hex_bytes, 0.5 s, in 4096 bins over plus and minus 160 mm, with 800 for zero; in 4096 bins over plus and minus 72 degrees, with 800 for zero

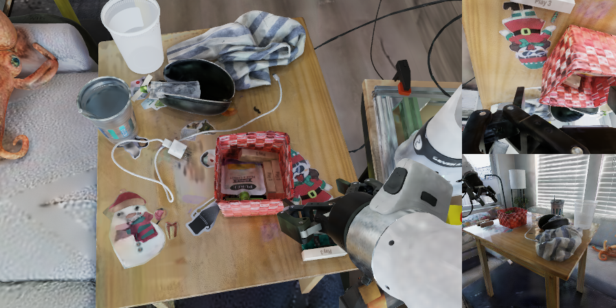R 120 534 197, -24 78 58, -93 -3 -36, 88. Camera 660, -1 89 45, 100 1 0

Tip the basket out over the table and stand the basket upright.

7EC82482A87A7A7906000
